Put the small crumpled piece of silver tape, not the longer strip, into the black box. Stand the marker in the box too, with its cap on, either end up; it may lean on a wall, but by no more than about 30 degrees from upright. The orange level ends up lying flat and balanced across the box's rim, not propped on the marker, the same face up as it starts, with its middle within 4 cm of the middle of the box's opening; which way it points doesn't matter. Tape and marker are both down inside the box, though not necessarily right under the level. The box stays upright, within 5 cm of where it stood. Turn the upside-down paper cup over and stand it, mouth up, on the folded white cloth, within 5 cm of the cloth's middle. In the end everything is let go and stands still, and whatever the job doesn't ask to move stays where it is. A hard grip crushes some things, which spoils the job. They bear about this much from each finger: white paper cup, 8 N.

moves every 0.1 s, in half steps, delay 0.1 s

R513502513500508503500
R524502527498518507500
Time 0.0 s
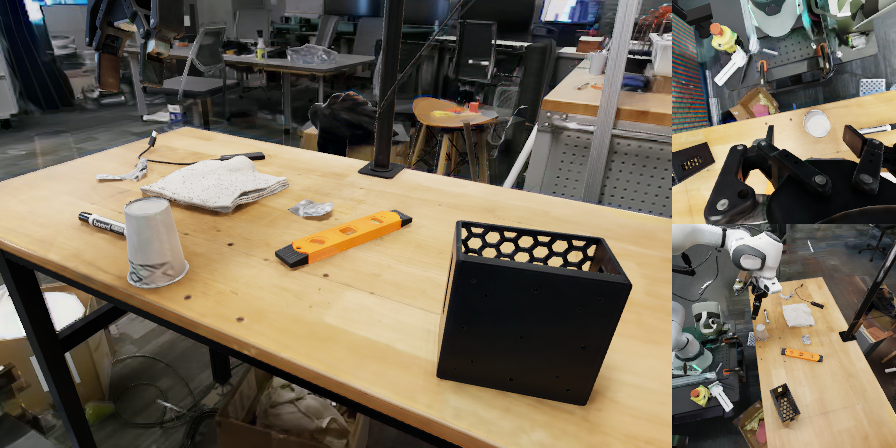C526 R449524367493593465423517561087e410431284

R542518546498528510488
R555530561496538514488
R550534562496536514490
R552542568495538517500
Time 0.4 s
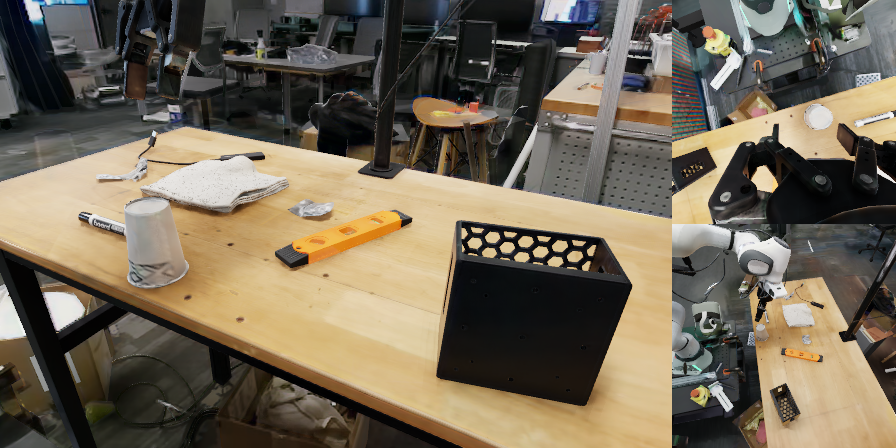C526 R454527371487593465430516569075e414432290

R553544573497540515500
R547538568498536514500
R549540571498536514500
R552542574498538514500
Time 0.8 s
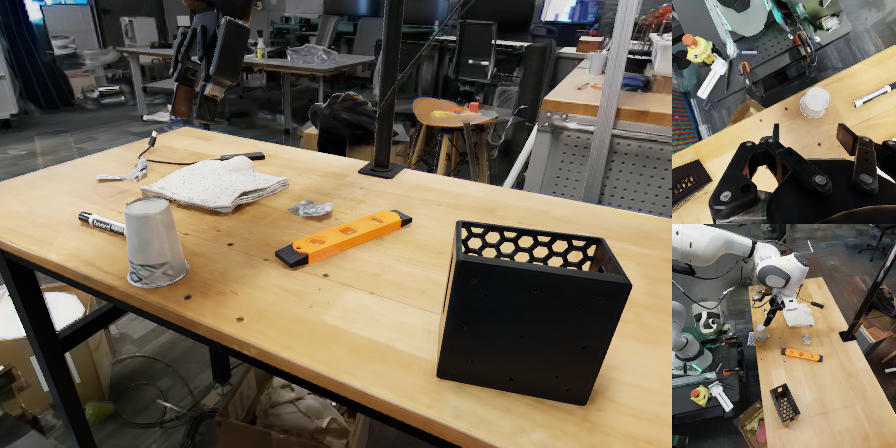C526 R461534378475591467441513580075e424435301

R548536569500536513500
R553540573500538513500
R555542574501540514500
R551538569502536512500
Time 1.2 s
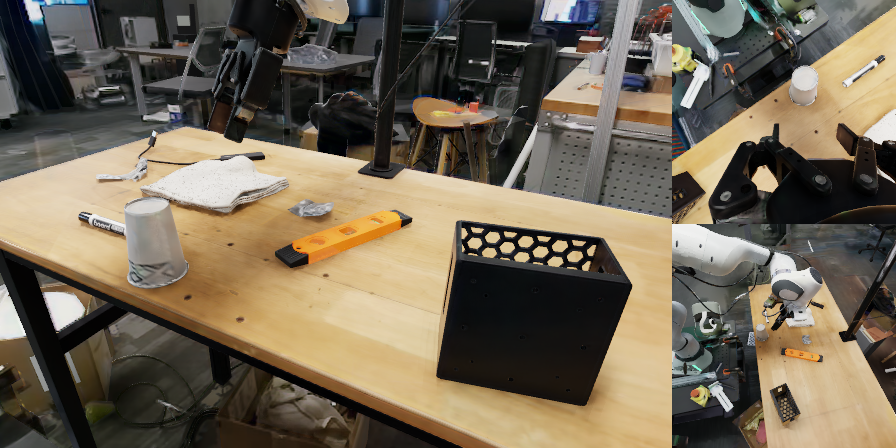C526 R468540386464589471454510588075e432439310

R555540571502538512500
R557544574503540513500
R551538569502536512500
R555542571503538513500
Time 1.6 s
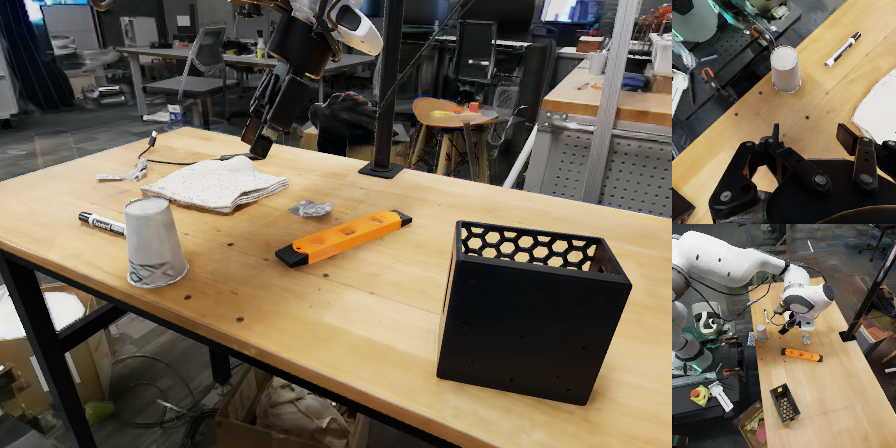C526 R475547393454586479470507595075e440445317

R559544576503538513500
R554538570503536510500
R558540572503538510500
R560544575504540512500
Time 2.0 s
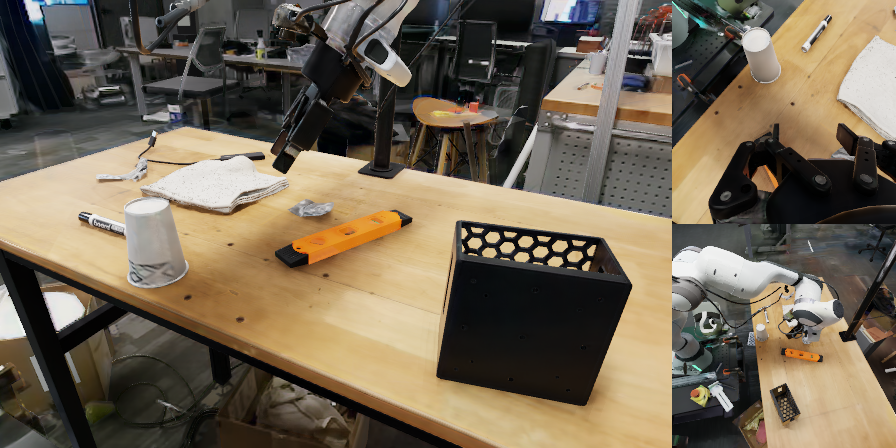C526 R482553401446583488485505599075e448452323

R555538569506536511500
R556540566506536511500
R553538563505534509500
R549534561505532509500
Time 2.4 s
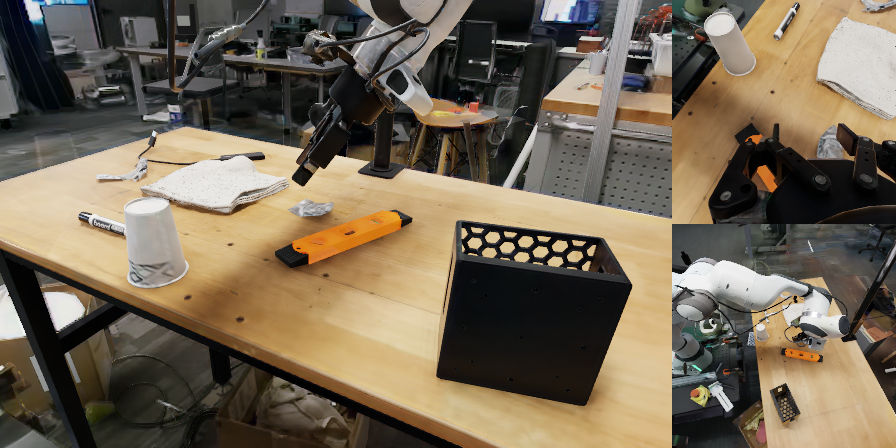C526 R489560408441581499502502600075e455460327

R541528554503526507500
R535526546502522506500
R529522539503520503500
R523518535503518503500
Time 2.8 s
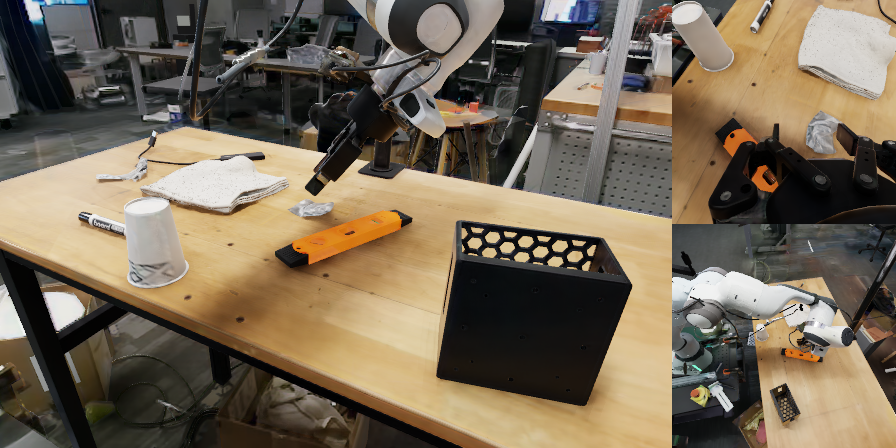C526 R494565414438578507512501599075e459466329

R519514531503516503500
R519512526503514503500
R517512525503514503500
R517512525503514503500
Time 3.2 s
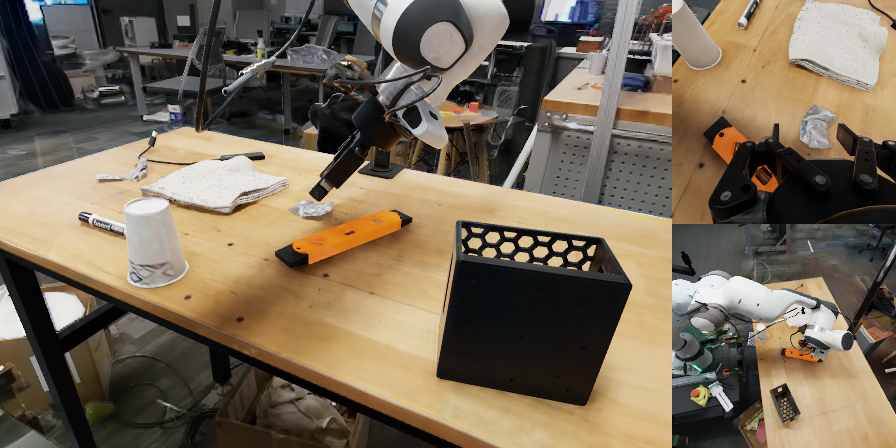C526 R495568416438578510517501599075e461468330

R516510523503514503500
R514506520501510502500
R512502518501508502500
R511498517501508502500
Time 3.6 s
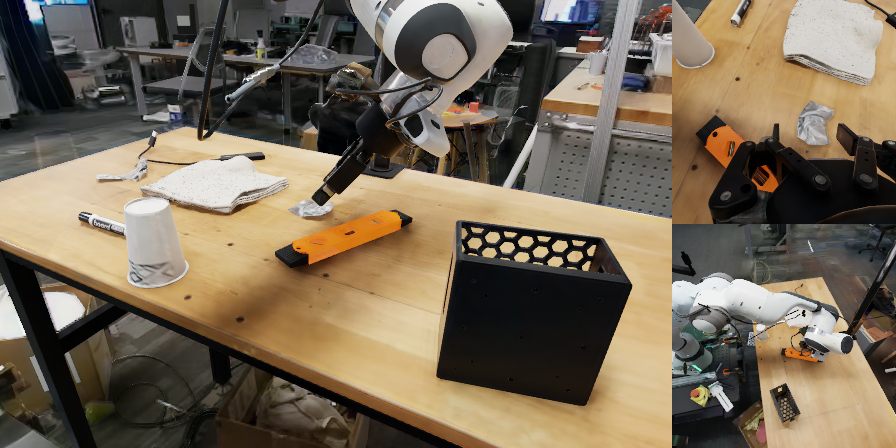C526 R496570417437577512520500598075e462470330

R510496515501508502500
R507494515501506502500
R508494514501506502500
R507496512
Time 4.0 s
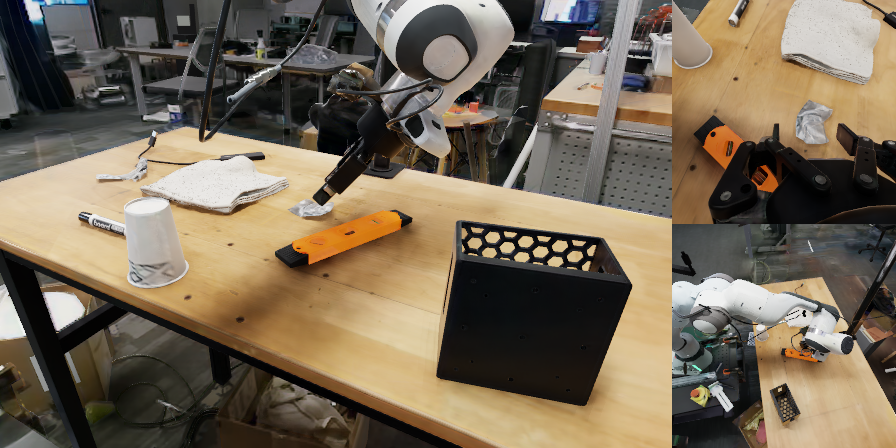C526 R497570418437577513521500598075e462470330

R505498509
R501500504
hold
hold
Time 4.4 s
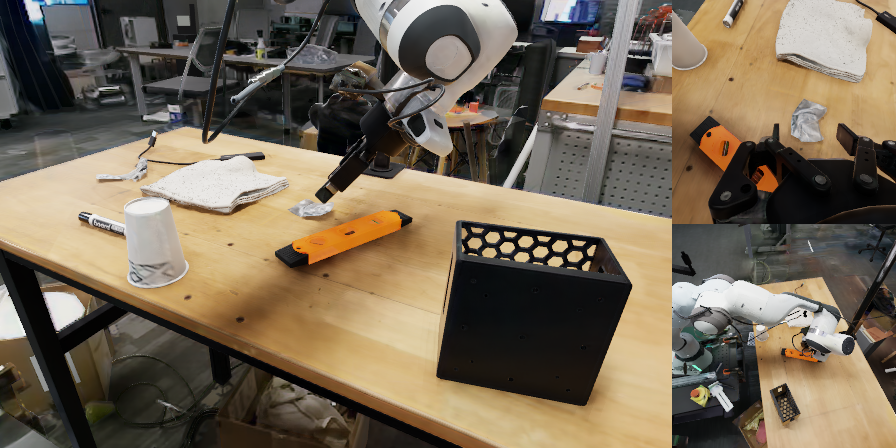C526 R498570419437577515523500597075e463471330

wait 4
R495512504502498506500
R489526509504496515500
R491524508503496513500
R491530505503496513500
R494528502503494510500
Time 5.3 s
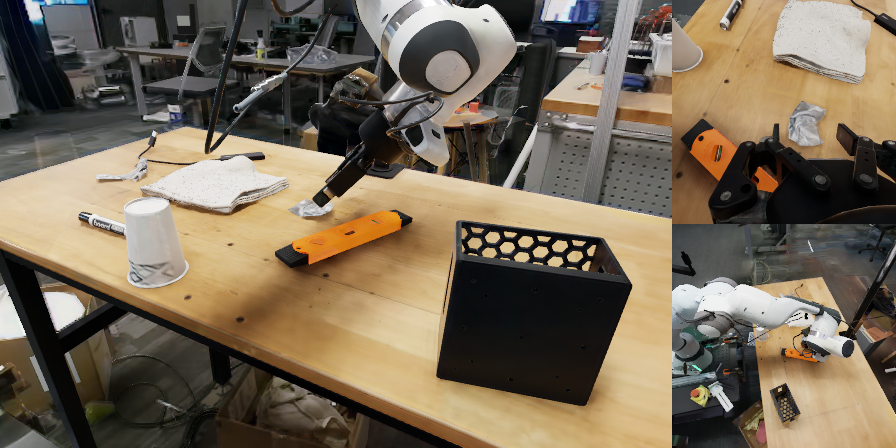C526 R497573420435574516524500597075e464474331

R493518501502494509500
R494516499503494507500
R496514498504494505500
R496512495504494505500
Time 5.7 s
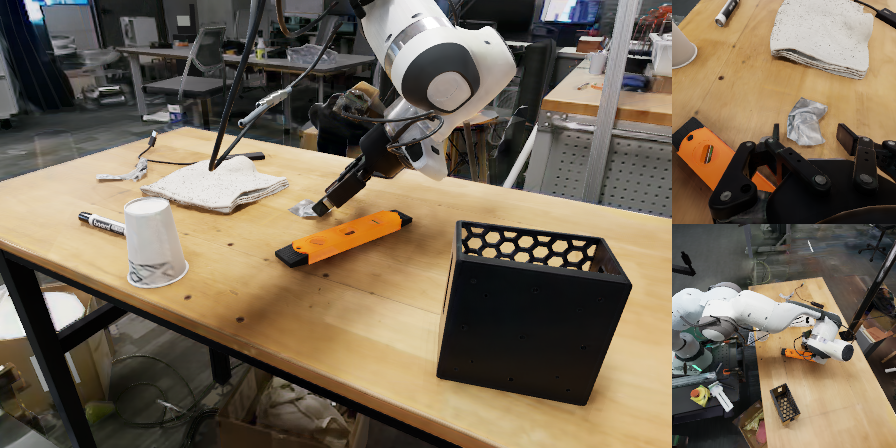C526 R496577421433572516524501597075e466478332

R496514495503494503500
R496514495503494503500
R496516495504494502500
R496512495504494502500
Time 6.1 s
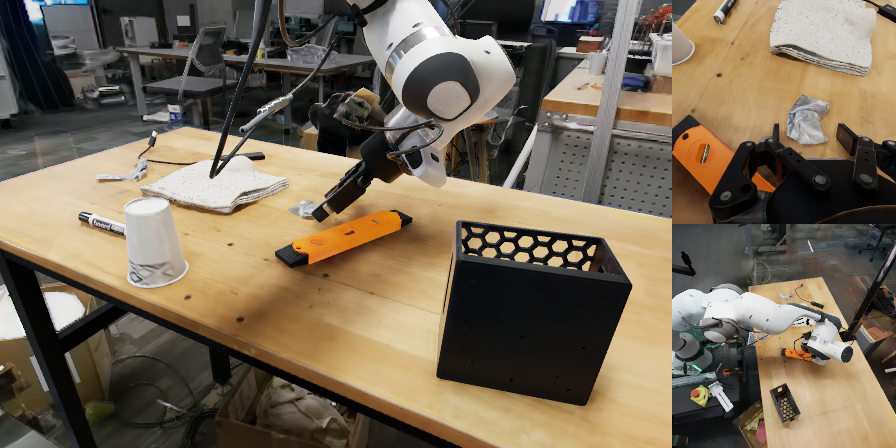C526 R496579421432571516524501597075e467480333

R497508497504494502500
R499504498504494502491
R497504497503494500491
R497506497503494500484
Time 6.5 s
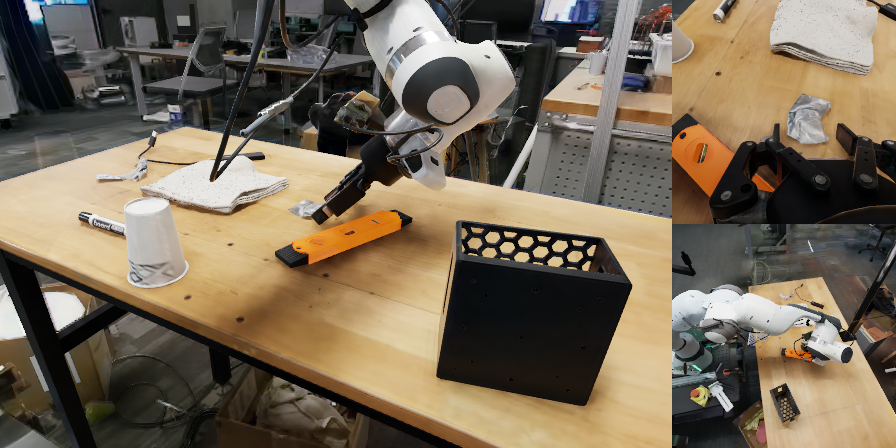C526 R496580421432571516524501597070e467480333

R497508493503494500492
R497508493501494502460
R495510491501496502460
R495510491498496501460
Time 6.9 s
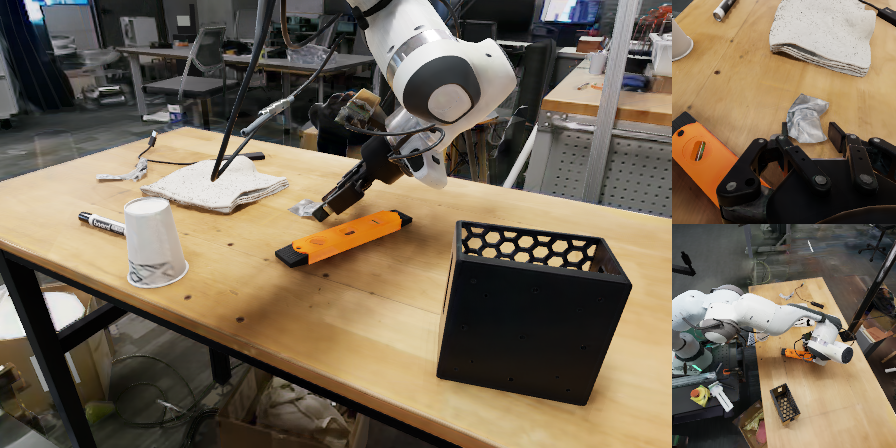C526 R496579422431571517523499597053e467480333

R500500500500500500500
hold
hold
R500500500500500500514
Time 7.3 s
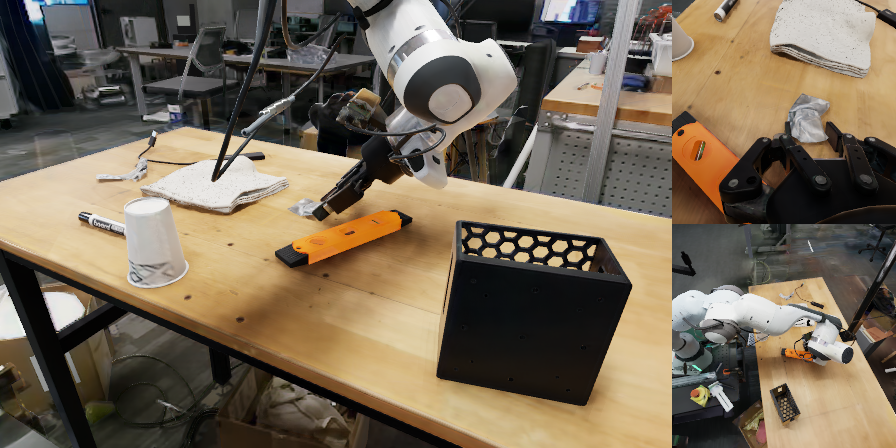C526 R496579422431571517522499597049e467481333

R508476488498508494460
R516452475497516490460
R529436451495530481460
R539420427491542473460
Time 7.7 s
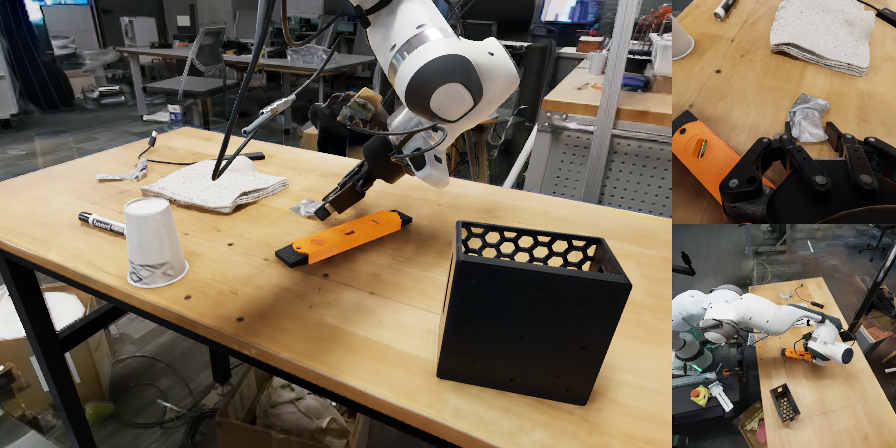C526 R498578421433572518524498597049e467478332

R538414413487548472460
R531416401486550473460
R513434417488542479490
R510442417488542479490
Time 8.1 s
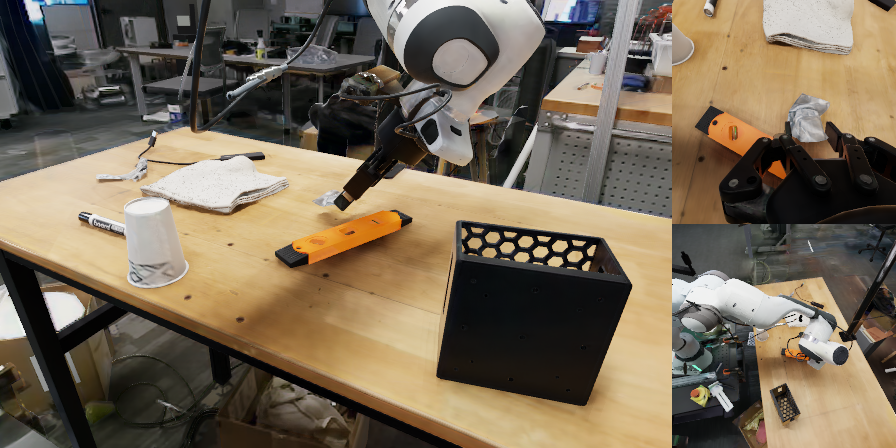C526 R507570412446580526542499591049e461464325

R513448417487544477490
R510456430488538479490
R514450425485538479490
R519448418484540477490
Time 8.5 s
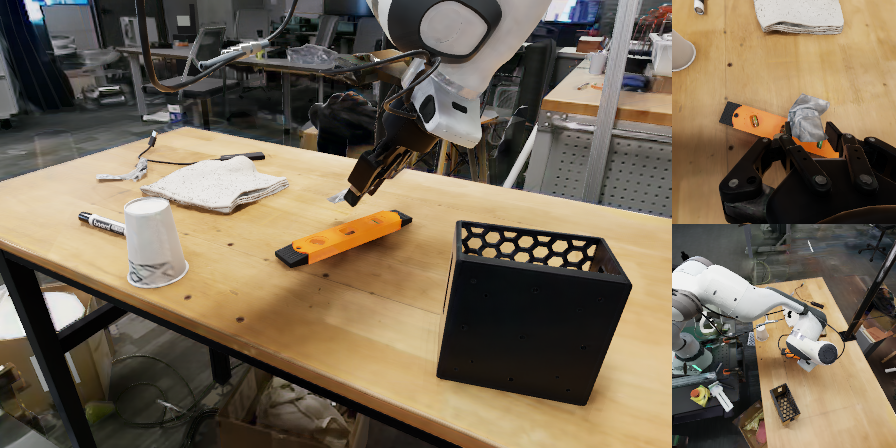C526 R511564403458586530557499582049e454453318

R516454428484534480490
R517450422484536480490
R522448418481540479490
R518454429484534480490
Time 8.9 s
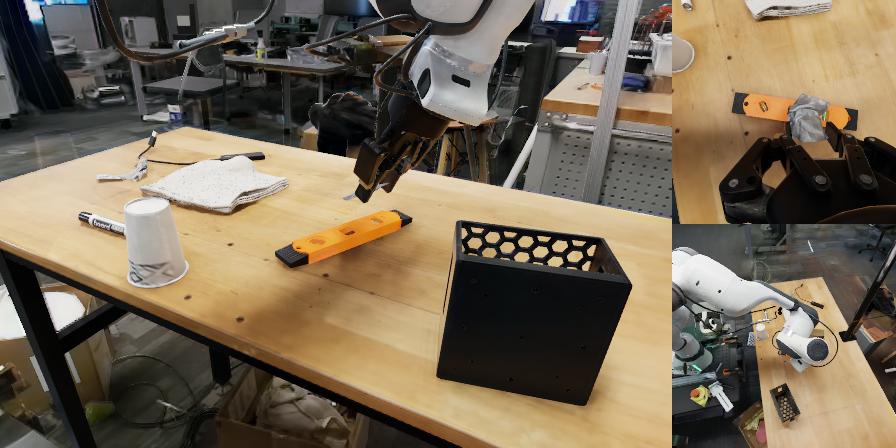C526 R516559394469591529569500572049e448447313

R518450424482536481490
R521448421481538479490
R516456431483534483490
R519452428483536483490
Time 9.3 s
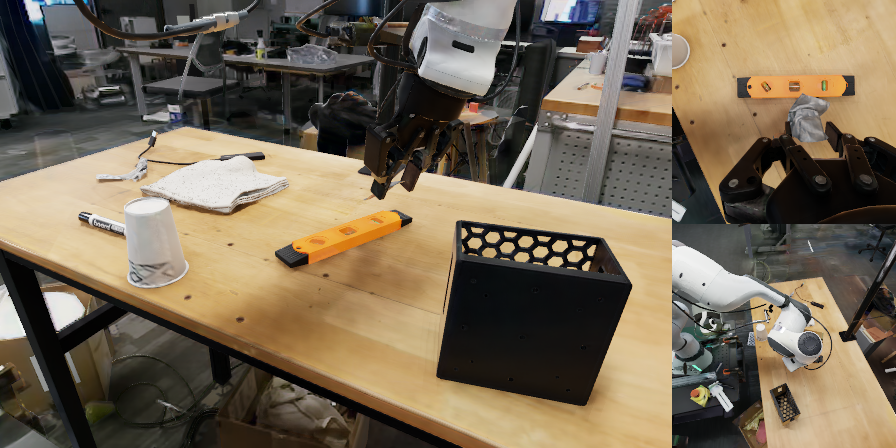C526 R521554384480595524580501560049e444442308

R523448423481538482490
R518454434485534484490
R522450431482536484490
R523450427480538485490
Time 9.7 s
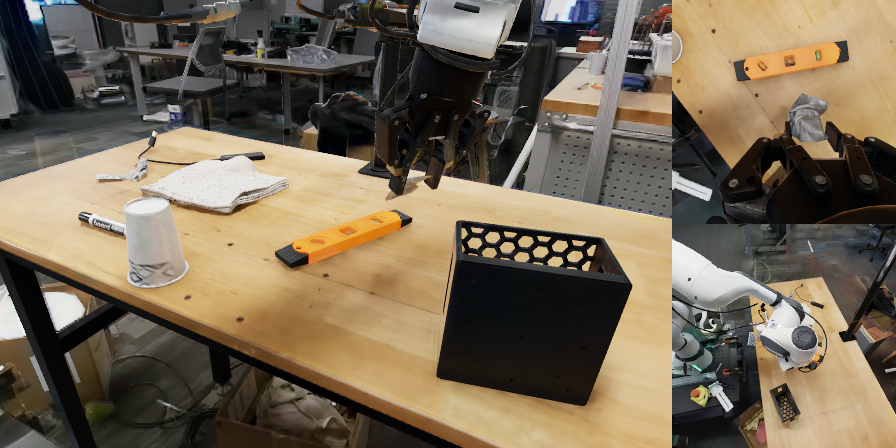C526 R526549375489598517589502546049e440440304

R518456437483532485490
R518452434483534488490
R518450427480538491490
R511454434482532494490
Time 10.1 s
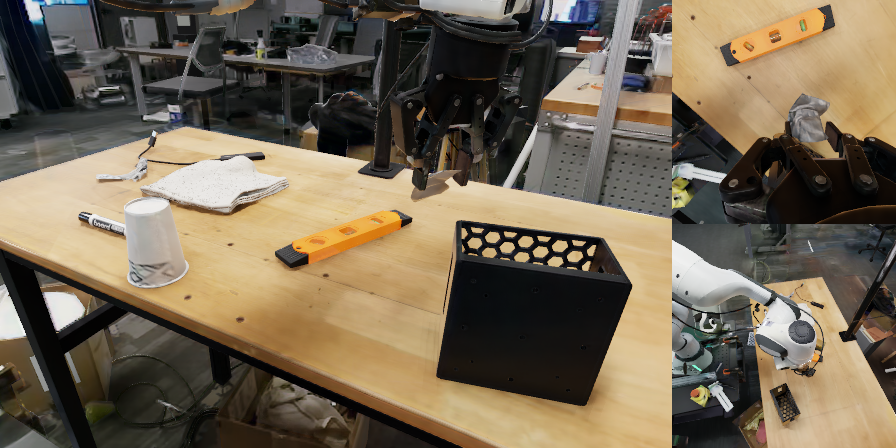C526 R532545366497600509595500531049e438438301

R516448431479534494490
R522442428479538494490
R519448441482532494490
R524444437481534495490
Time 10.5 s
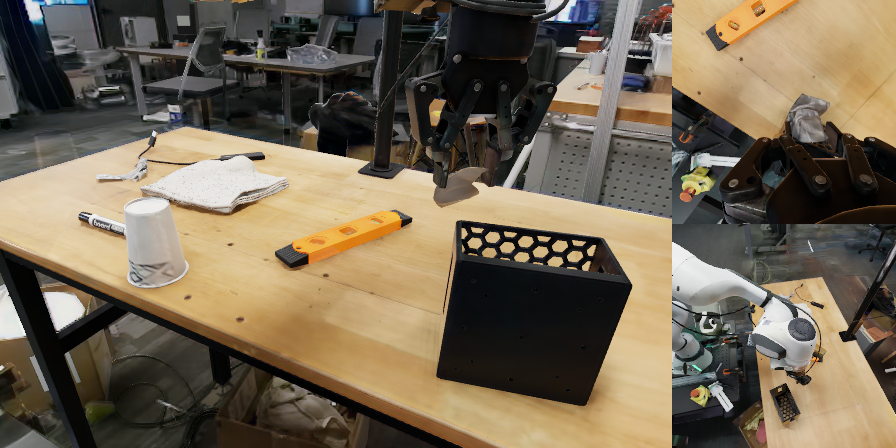C526 R535540356499600499599501516049e437437300

R527444432478536498490
R525450441479532496490
R527452445480530498490
R528460452480528498490
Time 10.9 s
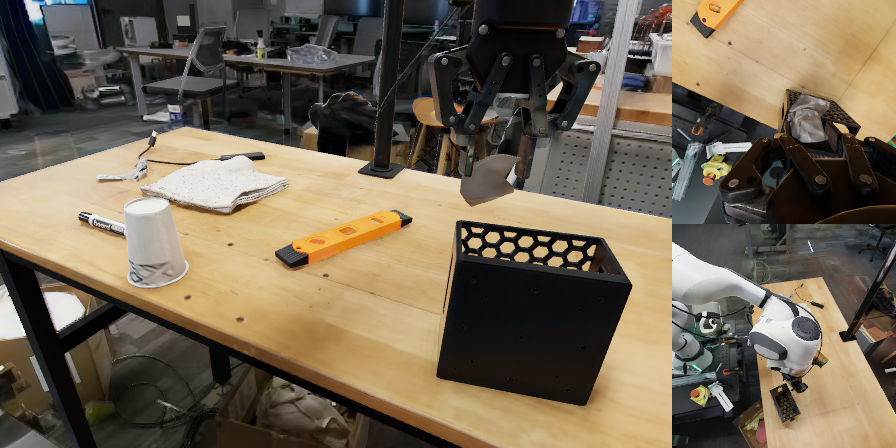C526 R539534348499599490600501500049e438437299

R528466455483528498490
R529470459483524498490
R523476468487518497490
R521480472487516497490
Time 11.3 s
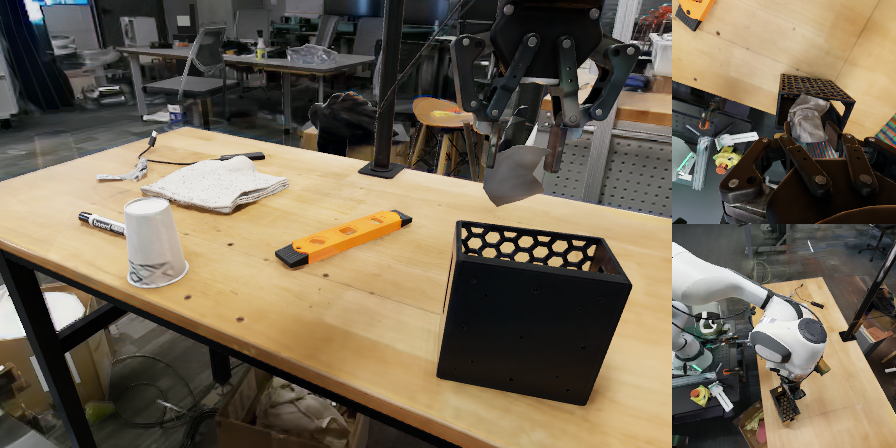C526 R542531341497598483599501489049e439438300

R517484476489516499490
R517484476489516499490
R517484476490514498490
R517484476490514498490
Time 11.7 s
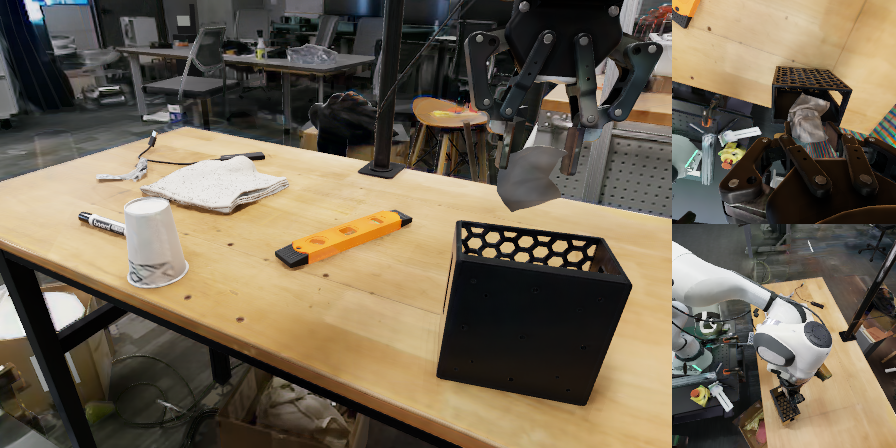C526 R543530339495598479598501483049e441439301

R516484475490514498490
R514484479493512498490
R512484486493508498490
R508486491496506498490
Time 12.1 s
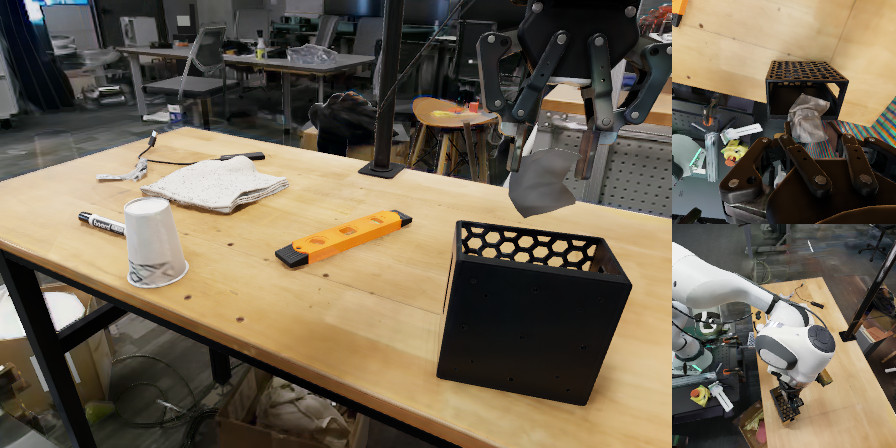C526 R545530336493597476598501478049e443440302

R507486492496504498490
R505486493497504497490
R505484493
R503486495
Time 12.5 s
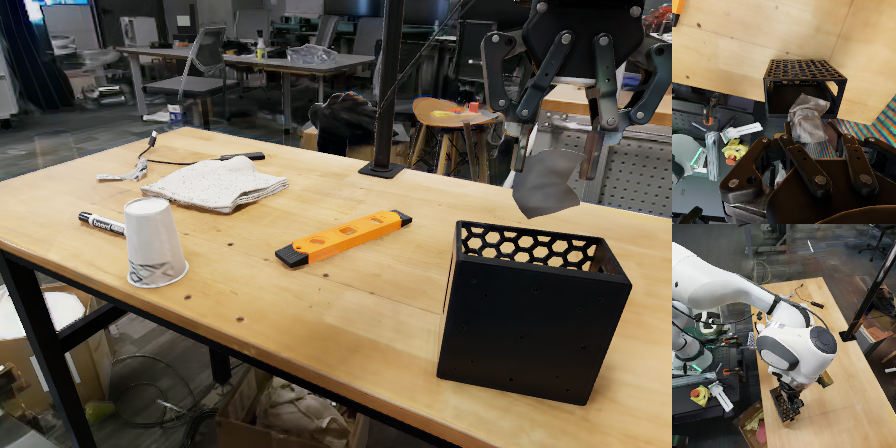C526 R545530336493597475597501477049e443440303

R501490494
R497494497
R496498498
R496498498
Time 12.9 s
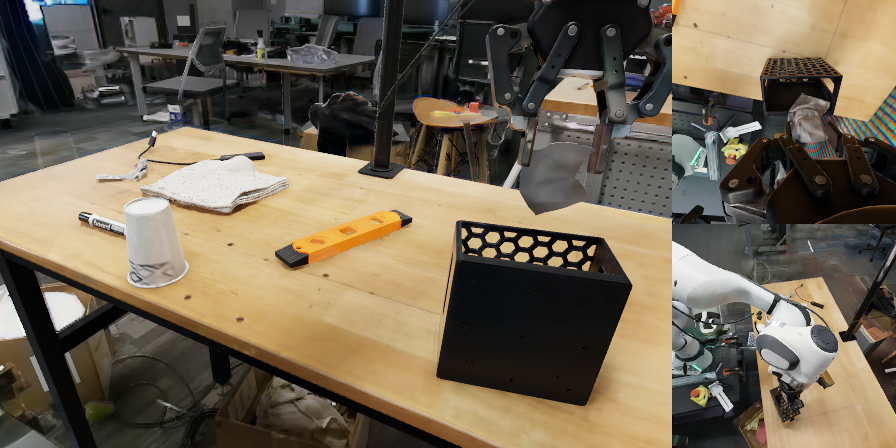C526 R546529335494597475597500476049e443440303

R497498500
R497498500
R497498500
R497498500
R497498500
R497500500
hold
R497502500
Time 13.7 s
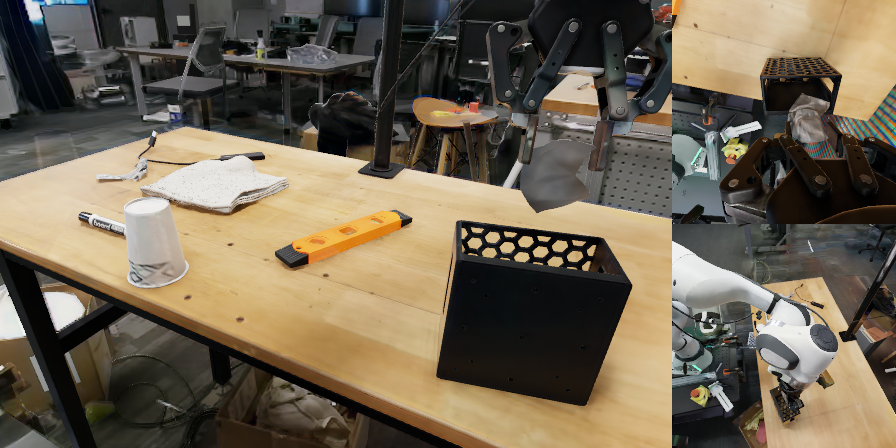C526 R546528335494597475597500476049e443440303

R497502500
R497502500
R497502500
R497502500
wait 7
R498512501
R497522503
R498542501
R503556503
R507570505
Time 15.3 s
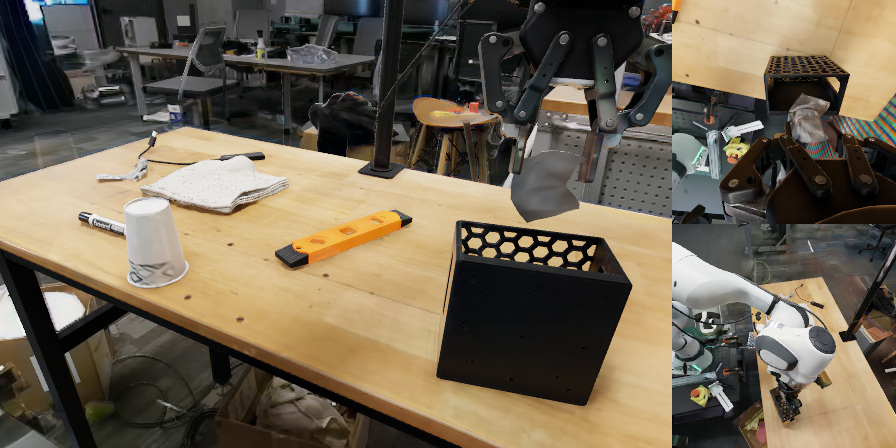C526 R544531334492596474597501476049e443440303

R509578505
R512584506
R515586506
R516584507
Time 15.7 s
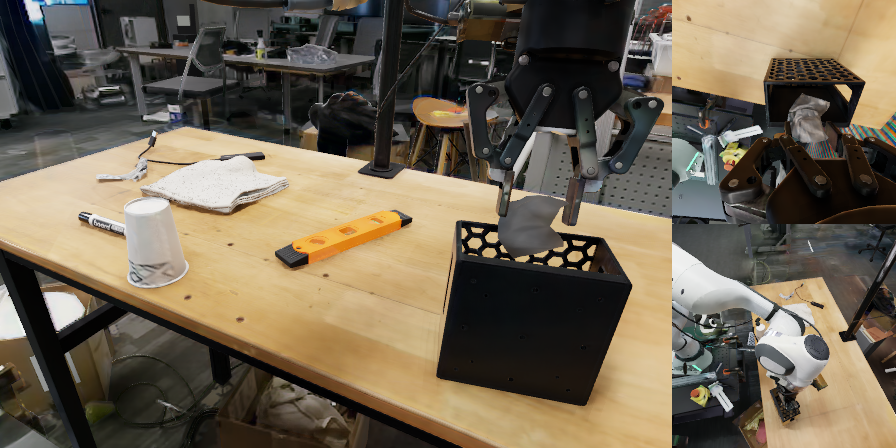C526 R543541334493596474597501477049e444441303

R518578509
R516564510
R516554510
R516546510503504497490
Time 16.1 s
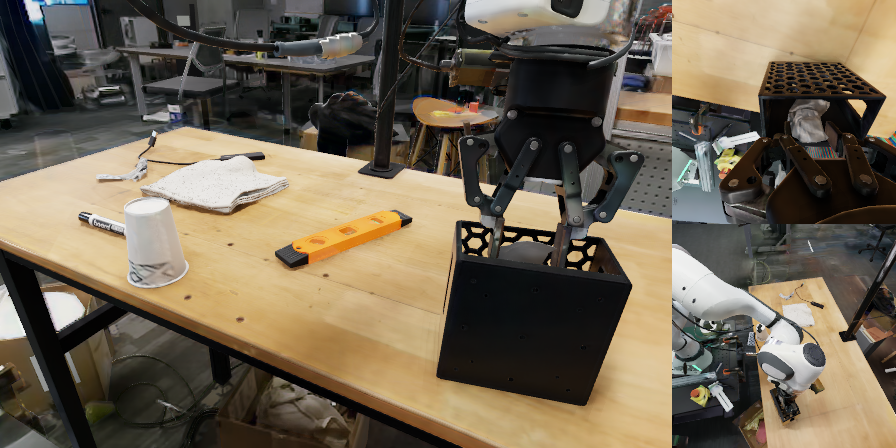C526 R543550334493596473597501478049e446442305

R516540510503504497490
R516538510503504497490
R517532512505504496490
R517530512505504496490
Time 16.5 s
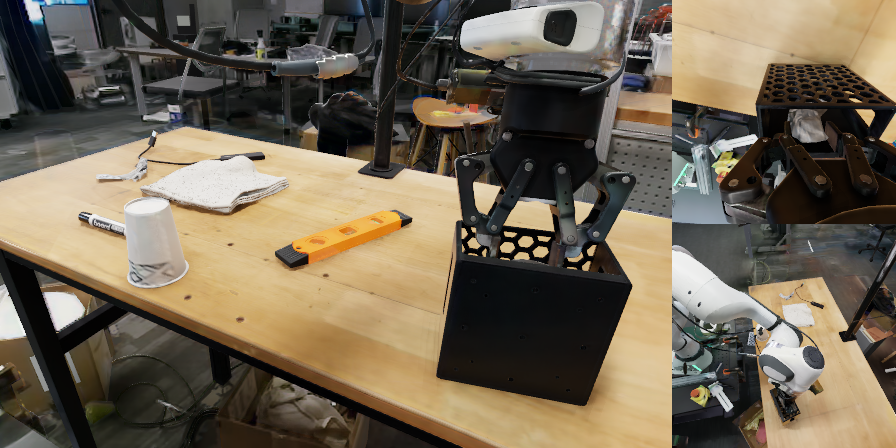C526 R543554334493596472598501478049e447443307

R516530510505506496490
R516532510503506497490
R516530510504506499490
R516526510504504499514
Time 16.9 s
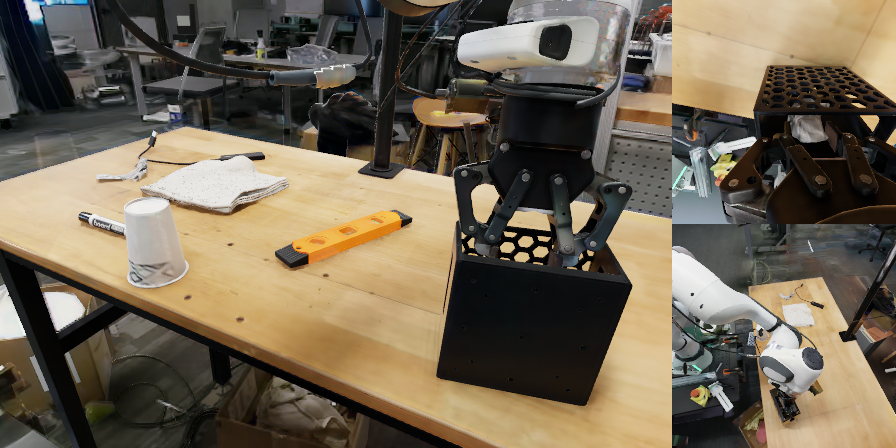C526 R543557334494596472597500478049e447444307

R516522510506504498507
R516520510506504498507
R514520512506504498500
R514518512504504499500
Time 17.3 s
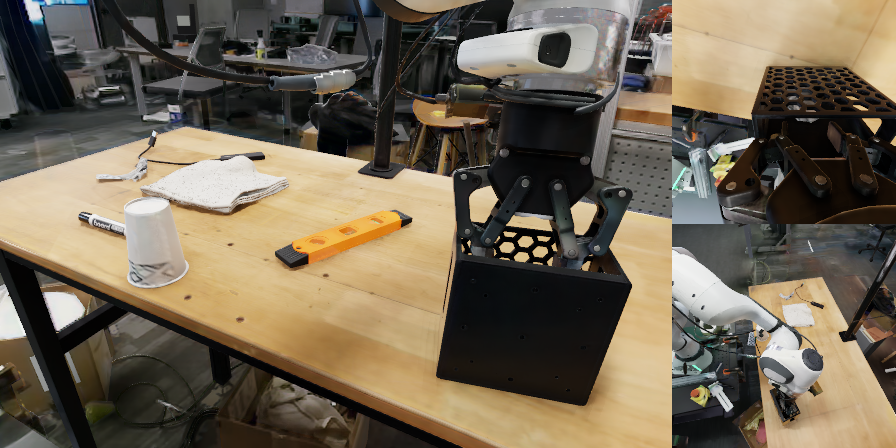C526 R543558334494596473597500477056e448444307

R514518512
R513516510
R513516510
R513516510
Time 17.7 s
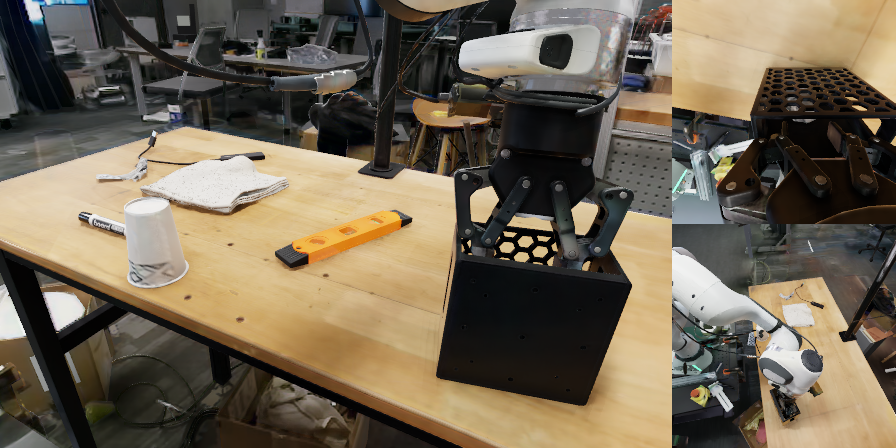C526 R544558334493596474597500476056e448444307

R513516510
R513516510
R512516508
R512516508
R513486507
R513456507
R511410507
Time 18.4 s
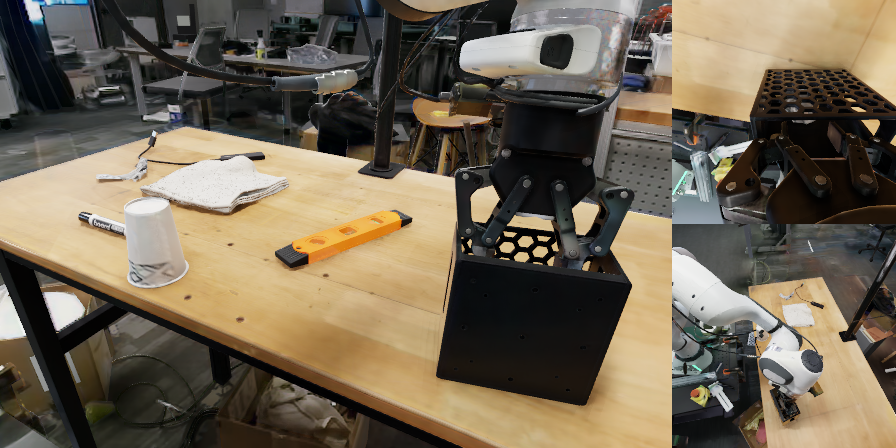C526 R544557334494596474597500476056e448444307

R507366502
R478362505507494499524
R452374508513488497524
R419418511520478499522
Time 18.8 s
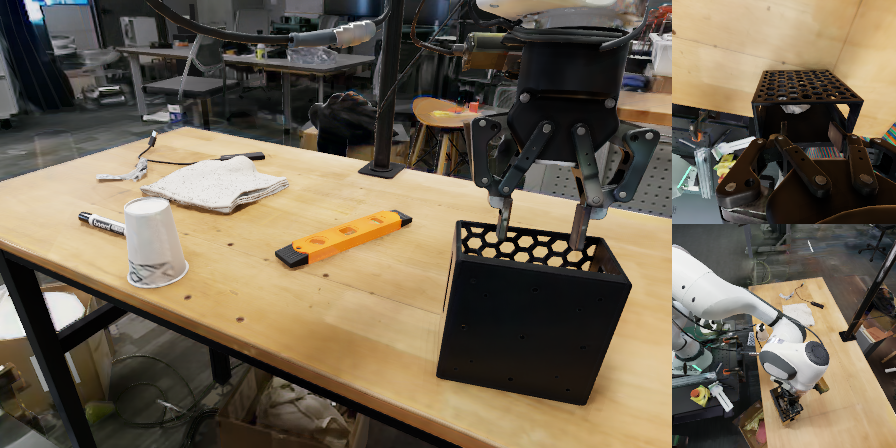C526 R546544337496597477597498476062e445442305

R395458513524472501512
R394486511524474501500
R392502515527472499500
R390508517532470498500
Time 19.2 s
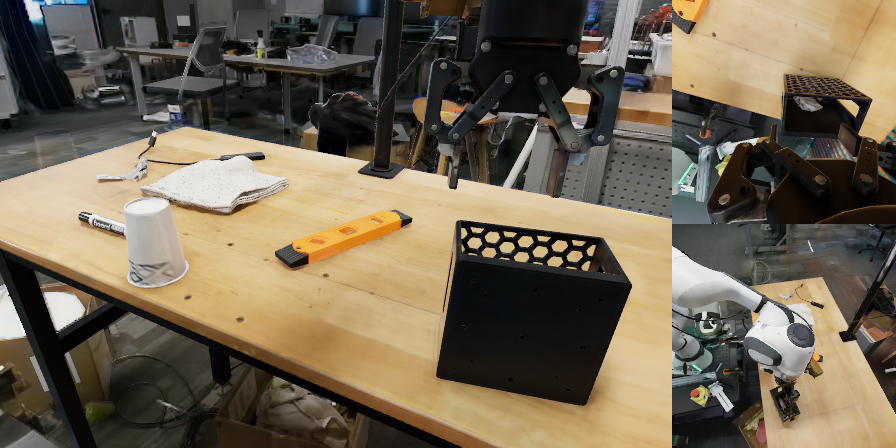C526 R537538341499599487599499486080e436436296

R399506515530472499500
R394504516533472499500
R391502518534470501500
R400502519531472501500
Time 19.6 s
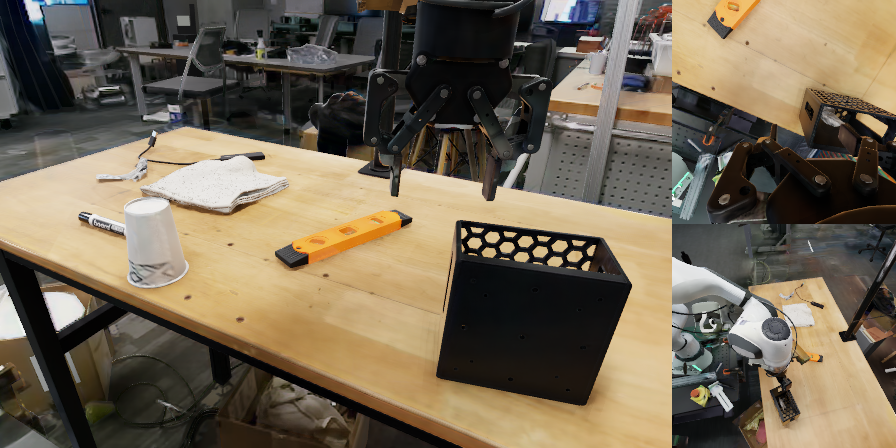C526 R524541344500600500600500498080e427433288

R397502519531472501500
R395502523534470501500
R403502519532472502500
R400502522532472502500
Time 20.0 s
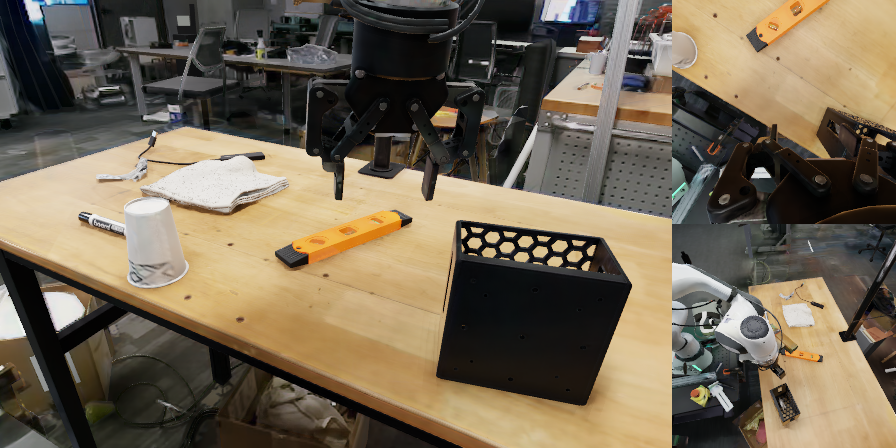C526 R512543348498599514599501510080e420432280

R397504522534472504500
R405502520532472505500
R404502521532472505500
R401502523533470506500
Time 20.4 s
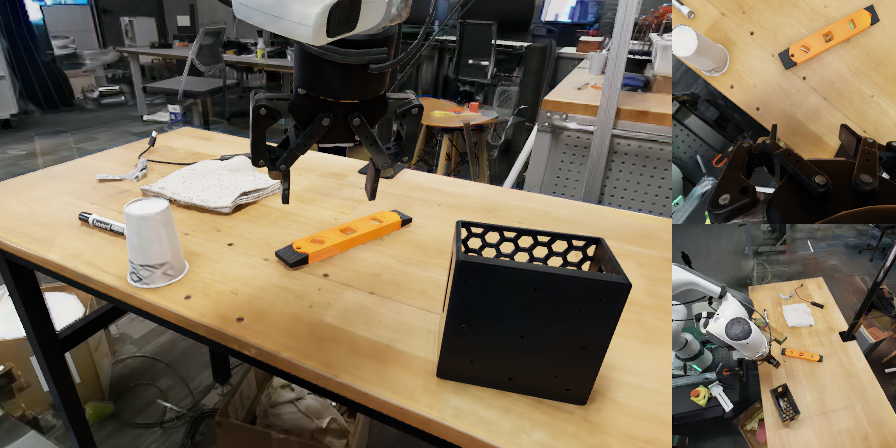C526 R499545352493596527598501522080e415432273

R408502523531474506500
R404502524532472508500
R400502526533472509500
R409502524533472509500
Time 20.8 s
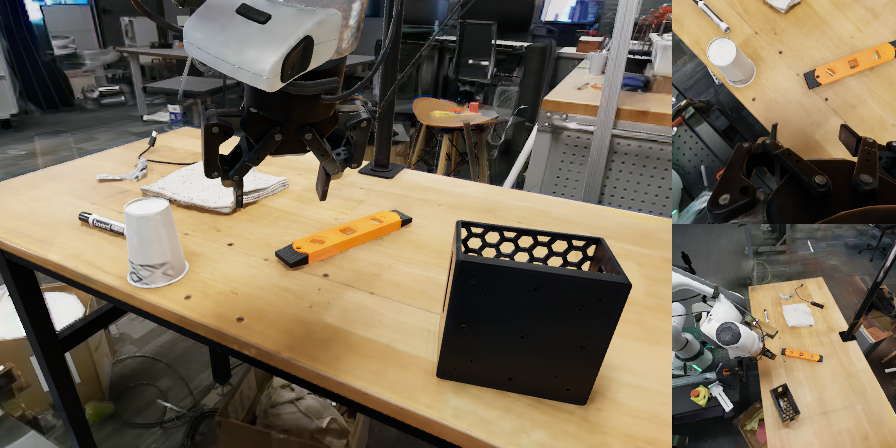C526 R487546355485591538594502534080e412433267

R406502524533472509500
R403504527533472512500
R410502526530474512500
R409502527530474512500
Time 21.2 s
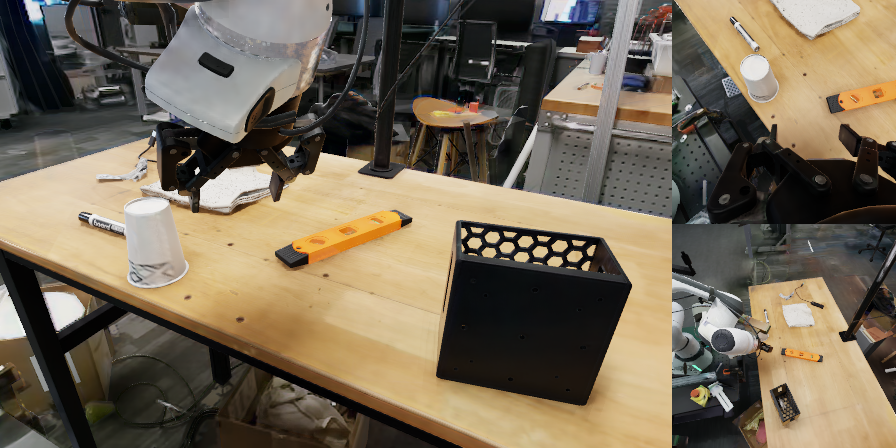C526 R474549359475584548589501545080e413434262

R415502525528474513500
R421500523527476514500
R430498518523478512500
R440500515520480512500
